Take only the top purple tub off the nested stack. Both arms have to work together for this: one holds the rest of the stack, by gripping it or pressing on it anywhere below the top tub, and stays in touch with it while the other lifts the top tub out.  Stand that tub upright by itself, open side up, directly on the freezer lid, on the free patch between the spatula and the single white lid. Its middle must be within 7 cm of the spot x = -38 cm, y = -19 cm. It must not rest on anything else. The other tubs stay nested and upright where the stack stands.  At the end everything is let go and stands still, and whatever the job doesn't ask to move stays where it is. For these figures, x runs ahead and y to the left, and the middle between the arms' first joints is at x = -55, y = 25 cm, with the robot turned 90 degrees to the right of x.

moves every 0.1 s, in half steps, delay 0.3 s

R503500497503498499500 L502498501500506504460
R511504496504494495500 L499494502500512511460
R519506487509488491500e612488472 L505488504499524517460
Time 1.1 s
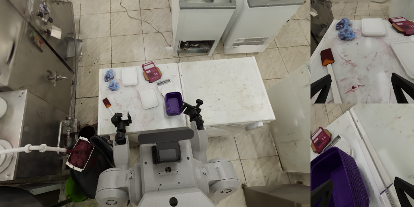C570 R558796357491561579587543477089e559789208 L437800343491540591600500510082e459784186

R529508480513482486500e647476461 L506482507498530523475
R533510471521474483500e671460448 L510476511499532526491
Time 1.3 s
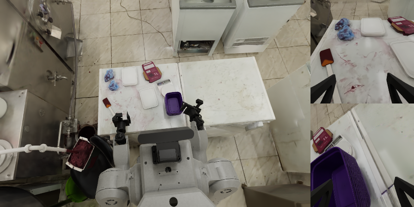C570 R558796356489559580587544479089e561789208 L438800343494540591600502506055e456784186

R536512464525470478500e672446440 L517470516500532524500
R535516457528466477500e667434437 L526464521500534524500
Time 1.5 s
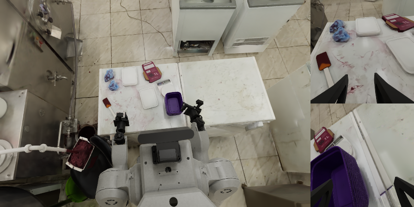C570 R559796356488557581589543484089e570788205 L440800343501541591600509495031e448784186

R534520454529462476500e656426441 L528462521500534524500
R533524451529462474500e642422448 L528462521502534525500
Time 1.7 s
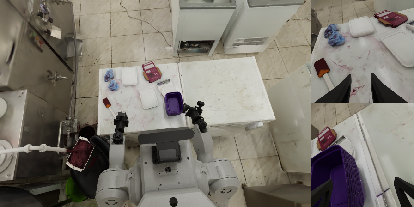C570 R561796354484551584591541493089e581785201 L442798344509542590597516483029e438783187

R531530451529464474500e625424456 L528462521502532525500
R529532452527466475500e603430466 L530466520502532525500
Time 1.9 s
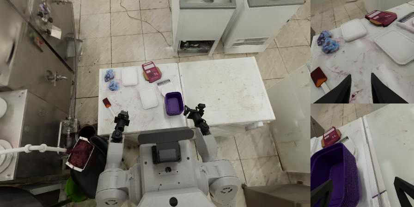C570 R562795351477544587593536506089e592780197 L446796346517544588593523471029e429782190

R524534456521468479500 L532466521502532525500
R518532464520472480500 L532466521502532525500
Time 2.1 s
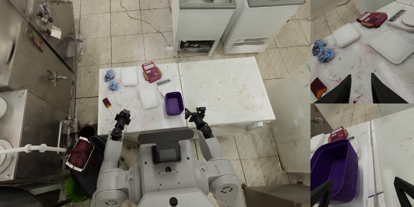C570 R564797346468534588594526524089e606772192 L451793348525546585585532457029e417780195

R510530467522474481500 L531464523502532525500
R501530474524474482500 L531466523502532525500
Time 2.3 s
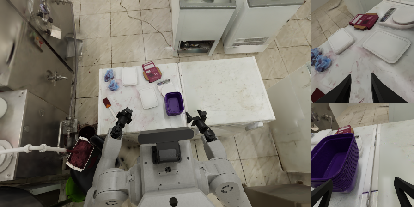C570 R565800341460530587591517536089e613767190 L455791349532549581576538447029e409778201

R492532479523474484500 L534468522503534523500
R482532492521474483500 L533468524503532523500
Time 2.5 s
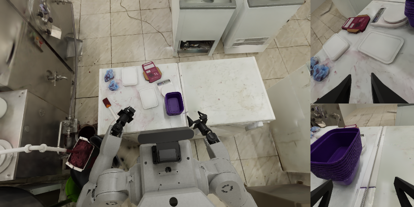C570 R566801339455525586589511543089e617764189 L458790350536552578569542440029e404777206

R476524504522474481500 L533470524503532523500
R475512517524474482500 L532470526504532524500
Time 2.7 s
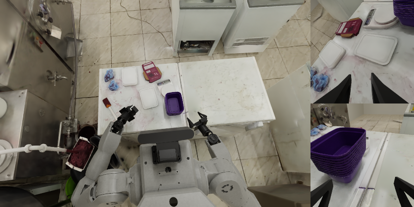C570 R564804337448520583585502552089e620763190 L463788351541555572557546432029e397774213

R477504527524474485500 L532470526504532524500
R480502528524476485500 L530472525503528521500
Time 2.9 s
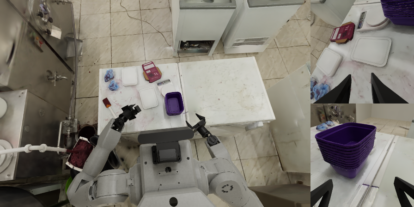C570 R560808335440517578578491562089e622763194 L468786352546560565542550424029e391771223

R493502521515486491500 L521474523504520515500
R493500521513486491500 L524474524504522515500
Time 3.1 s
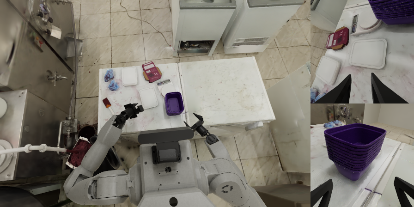C570 R557808336435514575573485567089e624764197 L471786352548563561532552421029e388770229

R490500517513486491500 L532482517503524517500
R495504511508490493500 L526484514503520512500
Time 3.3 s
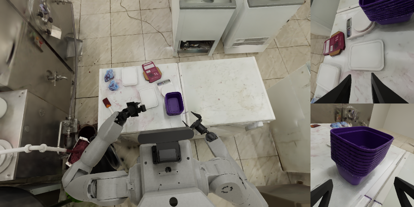C570 R555807339430512571567476570089e625766202 L474784354550567555520554418029e386768236

R501498518510492493500 L526472525505522513500
R499500513510492493500 L532480521503526517500
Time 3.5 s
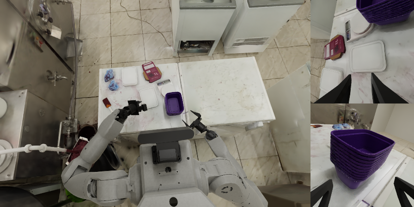C570 R553808339427512567563473573089e625766204 L477785354550570550511553416029e385767241

R504502511504496495500 L527484517502520514500
R503500508503498497500 L529472524505520513500
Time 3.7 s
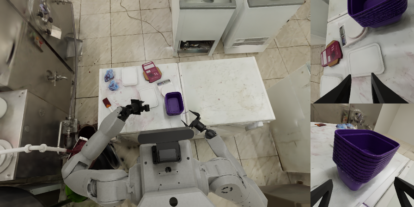C570 R553808340426510566561471573089e626767206 L479783355551571548504554416029e385766246

R503502503e497504503 L538478522503528517500
R505502504 L551484519502534521500
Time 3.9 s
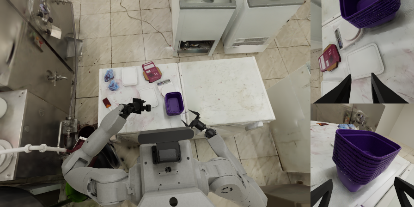C570 R553808341425510565559468574089e626767207 L482784355550575542492552415029e385765251

R506502505 L553472528504534520500
R506502505 L551474528504534520500
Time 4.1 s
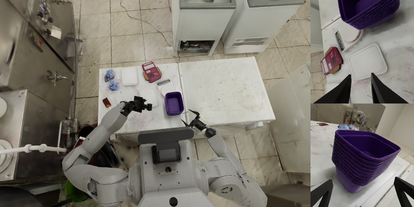C570 R552808341424510564558467574089e626767208 L485784355549579536481550416029e386764258

R506502505 L552478526504532520500
R506500505 L554480522504532520500
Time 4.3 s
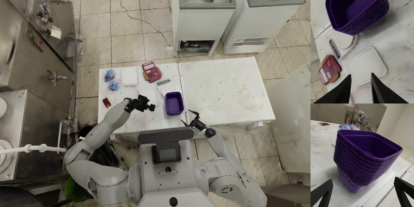C570 R552808341424510564558468575089e626768208 L490784357547584529463548420029e389763268

R505500504 L556484521502534519500
R504500502 L555484523502534519500
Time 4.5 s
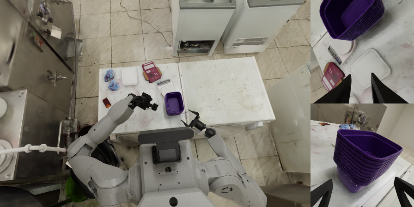C570 R552808341424511564558467575089e626768208 L493784358544586524454545424029e392762273

L555488523502534519500
L556490521502534519500
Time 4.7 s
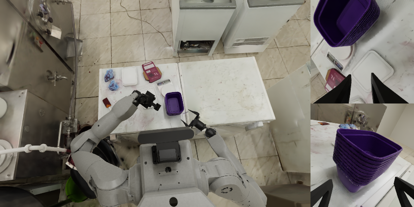C570 R553808341424511564558467574089e626768208 L499784359539591517439539431029e397761282

L555494519502534519500
L555496519502534519500e545462575
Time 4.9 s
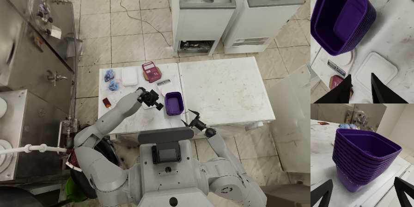C570 R553808341424511564558467574089e626768208 L502784360535593513430535437029e401760287

L551498519502532519500e539454575
L542496519503530517500
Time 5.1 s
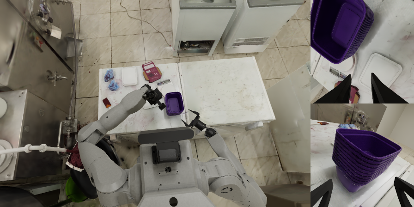C570 R553808341424511564558467574089e626768208 L507786361529595509421529446029e405758294

L529488522504522511500
L529490513502520510500e523460546
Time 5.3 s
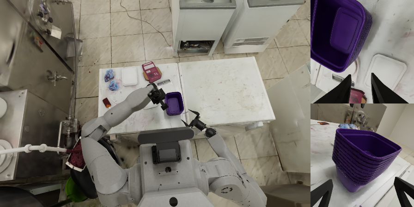C570 R553808341424511564558467574089e626768208 L511788361521598504412521458029e410754302

L524500504500520511500e518454548
L520498509501520512500
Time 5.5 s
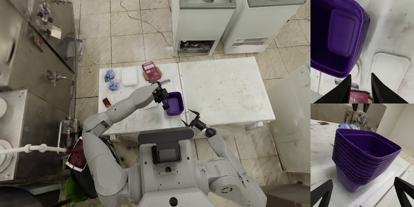C570 R553808341424511564558467574089e626768208 L513787364519598505409519463029e412752305

L519482517504514506500
L519488511502518510500e519458540
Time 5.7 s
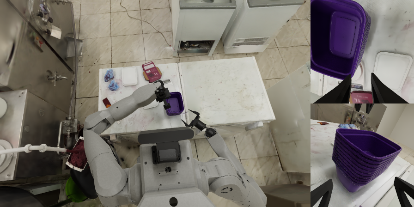C570 R553808341424511564558467574089e626768208 L514791361513599500406512469029e413749308

L520498505500526513500e523446546
L516496507500524513500
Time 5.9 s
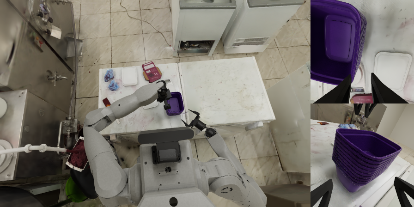C570 R553808341424511564558467574089e626768208 L515790364510599501404510475029e415745312

L519480515505518509500
L517484510503516508500e517452534
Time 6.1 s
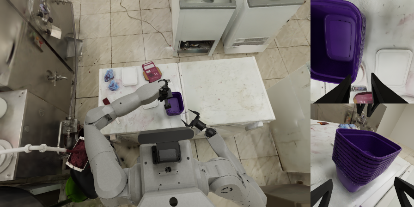C570 R553808341424511564558467574089e626768208 L515793362505600498402504482029e416742314

L514492502500512504500e510460526
L510488507502506501500
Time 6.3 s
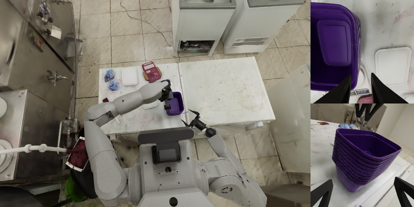C570 R553808341424511564558467574089e626768208 L516791364501600499401501489029e418738318

L512478512
L510490502
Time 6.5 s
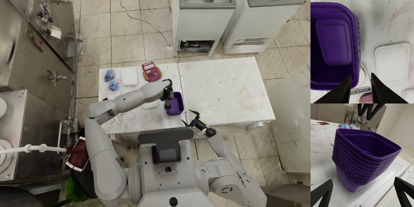C570 R553808341424511564558467574089e626768208 L516792363498600498400498493029e419735320

L511492500
L511492500
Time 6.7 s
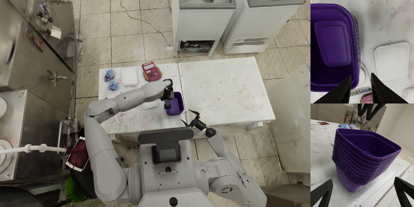C570 R553808341424511564558467574089e626768208 L517791364498600498400498493029e419734320

L509494500
L506496501
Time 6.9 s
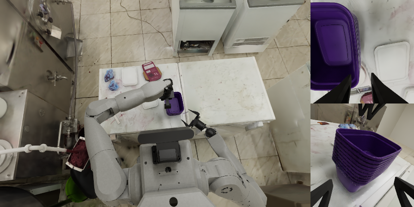C570 R553808341424511564558467574089e626768208 L517791364498600498400498493029e419734320

L502496501
hold
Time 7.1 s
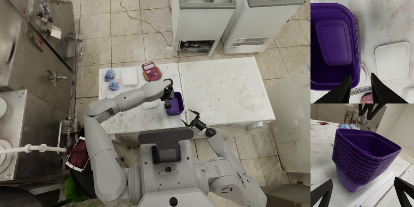C570 R553808341424511564558467574089e626768208 L517791364499600498400499493029e419734321

hold
hold
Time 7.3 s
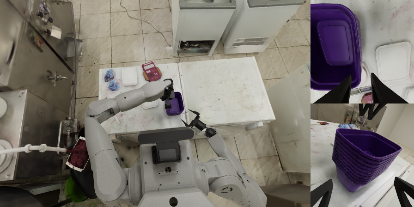C570 R553808341424511564558467574089e626768208 L518790364499600499400499493029e419734321

hold
R492500514 L501514498
R484498526500496500500 L503528497500498500500
R487496523 L502524496e500484509
R486496522 L502526495e500480511
R483502519497498501500 L498522499499498502500
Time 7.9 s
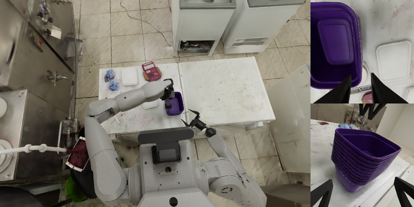C570 R552808343423510564557466575089e626769210 L518791365500600500400500493029e419734321

R482504516 L501512507
R484502515500498500500 L501516503
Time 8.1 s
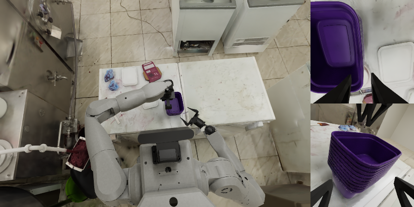C570 R550807346423510563556465575089e625770213 L518796363499600498400499494029e419733321

R487498514 L501518498500496500500
R489502510 L502516496
